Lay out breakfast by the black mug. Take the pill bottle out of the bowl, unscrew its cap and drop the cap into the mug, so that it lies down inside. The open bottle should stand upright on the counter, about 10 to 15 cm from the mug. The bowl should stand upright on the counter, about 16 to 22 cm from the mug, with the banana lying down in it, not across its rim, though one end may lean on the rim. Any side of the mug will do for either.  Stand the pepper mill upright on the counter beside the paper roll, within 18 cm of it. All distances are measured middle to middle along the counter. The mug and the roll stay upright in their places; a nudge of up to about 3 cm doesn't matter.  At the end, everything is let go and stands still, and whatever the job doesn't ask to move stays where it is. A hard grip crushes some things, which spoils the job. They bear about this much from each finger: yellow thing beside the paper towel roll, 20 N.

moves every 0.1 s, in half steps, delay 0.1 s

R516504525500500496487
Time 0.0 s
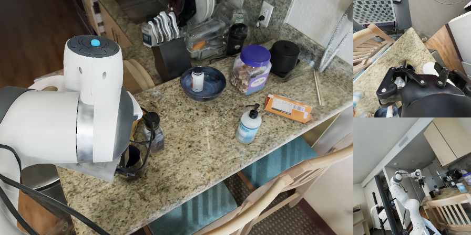C552 R451637320476597496405477523089e492573205

R532510551501500493487
R534510554502500492490
R544512572501500490500
R550512582503498489500
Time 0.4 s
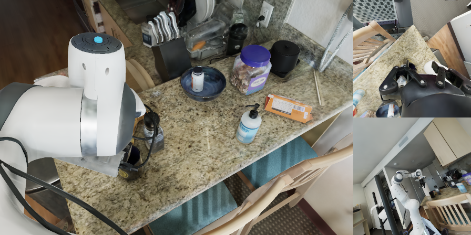C552 R454638324478598496405480524076e492573208

R557510592504498486500
R547506577503498489500
R546506580503498489500
R549508585503496489500
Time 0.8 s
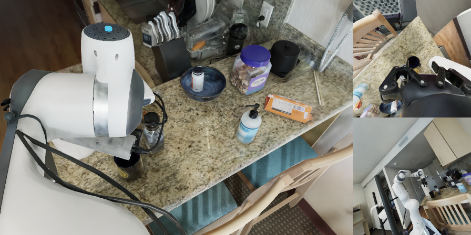C552 R460641333483599497404485524076e491572217

R555508593504496486500
R547506577503496489500
R548508579501498490500
R551508584503498489500
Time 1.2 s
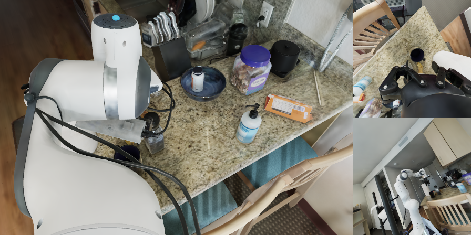C552 R466643343489599498403490524076e491572225

R555508588503496489500
R547506577504496491500
R541506571502496492500
R537504564502496492500
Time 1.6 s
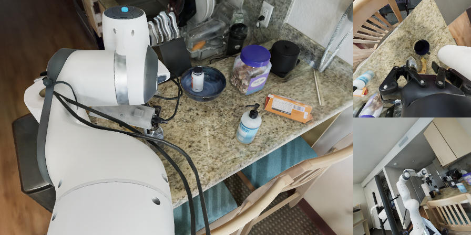C552 R472645353493600498403494524076e491573234

R534502559502498492500
R532500551502498492500
R529500544503498494500
R526498536502498495500
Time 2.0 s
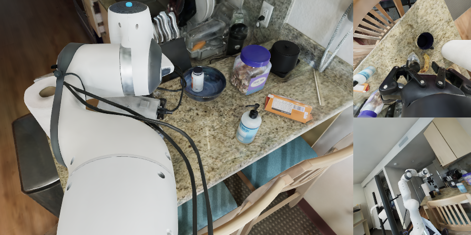C552 R476646359496600499403497524076e491575240

R524498532502498495500
R524498530502496495500
R523498529502496495500
R523498526
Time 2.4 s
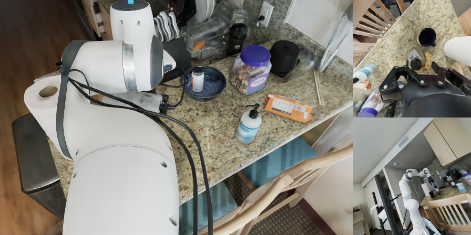C552 R478646363498600499403498524076e491576243

R520496521
R519496517
R516496512
R514496508
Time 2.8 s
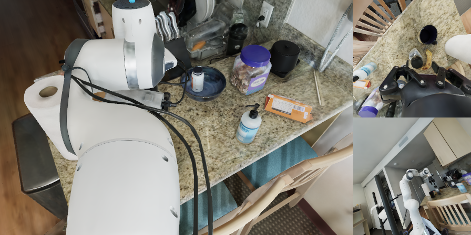C552 R479647365499600500403499524076e491576245

R513496507
R513494507
R512496505
R509498504
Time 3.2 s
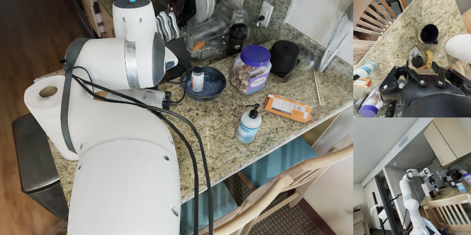C552 R480646366499600500403499523076e491576246

R503500501
R500500500
hold
R498498496
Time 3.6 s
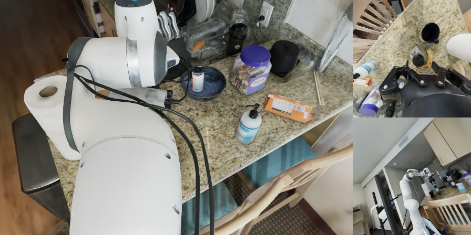C552 R481646366500600500403500522076e492576246

R500498496
R498498496
hold
hold
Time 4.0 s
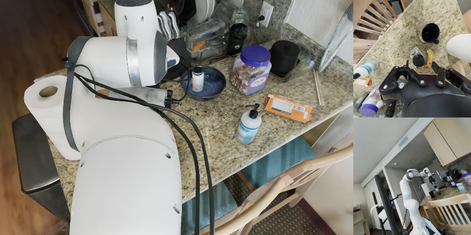C552 R481646366500600500403500522076e492577246

hold
R501518506
R502532512
R503534514
R503540514
R501538515
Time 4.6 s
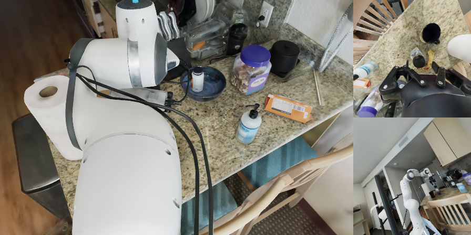C552 R481649366500600498402500522076e492577248

R501536515
R502532512507500501500
R502526508507500501500
R503526505506500499500
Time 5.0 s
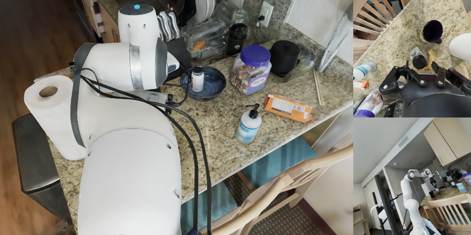C552 R481653368500600497402501522076e492578250

R504526503
R504528503
R502530504
R501524502505502502500
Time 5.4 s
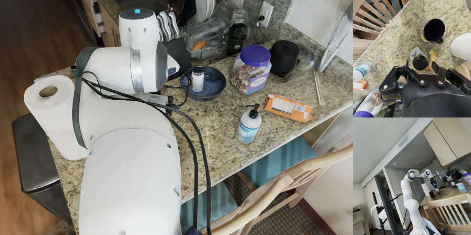C552 R481655368500600497402501522076e492578250

R501518502505502502500
R501512502505502502500
R500510504507502501500
R500510504507502501500
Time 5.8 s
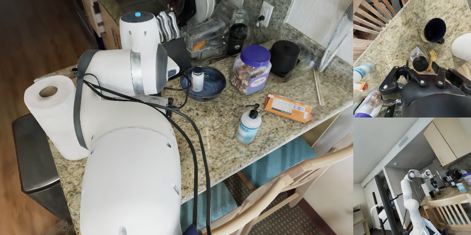C552 R481657368500600497402501522076e492578250

R500508500
R502504495
R501498493
R501494493
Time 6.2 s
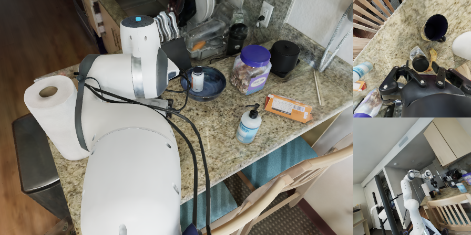C552 R481659369500600500402500522076e492578250

R500494496
R501496497
hold
hold
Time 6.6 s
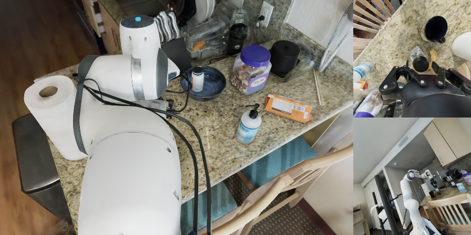C552 R481658368500600500403500522076e492577248

R497504504
R497502504
R497502504
R497502504
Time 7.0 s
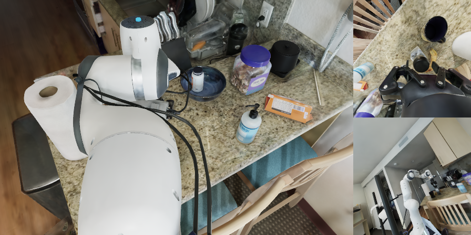C552 R481658368500600500403500523076e492577248

R497502504
R497502504
R497502504
R497502504
R497500504
R497500504
R497498504
R497498504
R497498504
R497498504498500501460
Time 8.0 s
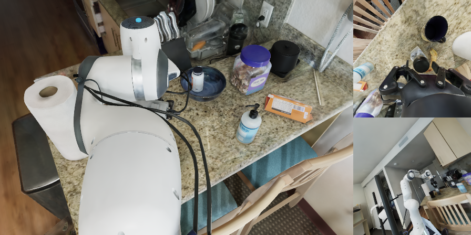C552 R481658368500600500403500523076e492577248

R497498504498500501460
R498498501498500501460
R497498499498500501460
R498498496498500501460
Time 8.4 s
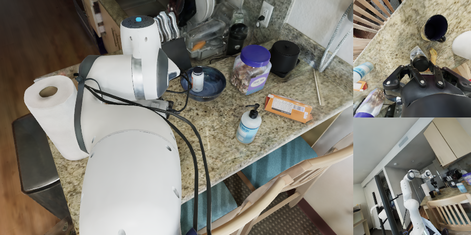C552 R481658369500600500403500523053e492577249

R500498496498498501460
R500498496498498501460
R500498496498498501460
R500498496
